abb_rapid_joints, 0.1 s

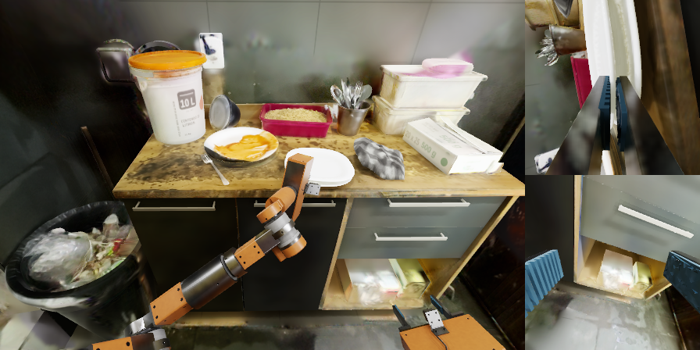R joints 68 -69 -83 -119 14 30 -9, 378 -397 -187, 92 0 -38, 12 -95 29, 88. L joints -121 -116 148 -82 30 66 51, 630 -125 35, 85 -38 -36, -31 19 -93, 4. Torso joints 33. Base. Camera 56 -1 456, 81 0 -58, 0 -100 0
T_ROB_R: MoveAbsJ [67.8,-68.8,-83.5,-118.8,13.5,29.7,-9.0], vmax, fine, tool0;
T_ROB_R: g_MoveTo 88.0;
T_ROB_L: MoveAbsJ [-121.1,-116.3,147.6,-82.4,29.9,65.9,50.8], vmax, fine, tool0;
T_ROB_L: g_MoveTo 3.6;
Set_torso [33.1];
Set_base [0.0,0.0,0.0];

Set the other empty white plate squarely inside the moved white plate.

T_ROB_L: g_MoveTo 0.0;
